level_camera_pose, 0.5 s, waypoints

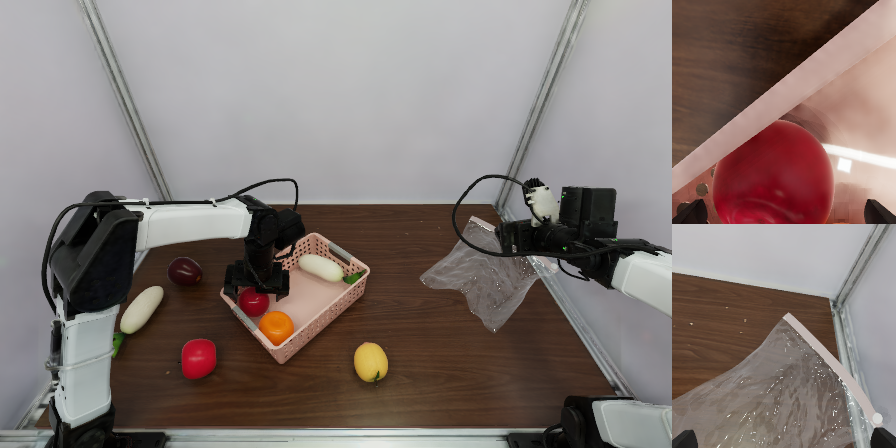R 402 444 534, 2 49 87, 99 -15 6, 95. L -182 591 469, -19 98 7, 98 18 11, 89. Camera 651, 0 63 78, 100 0 0
R600611384502549587599485506095 L454648367481598507598518511089

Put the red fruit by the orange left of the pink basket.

L453652368484598510598516510090
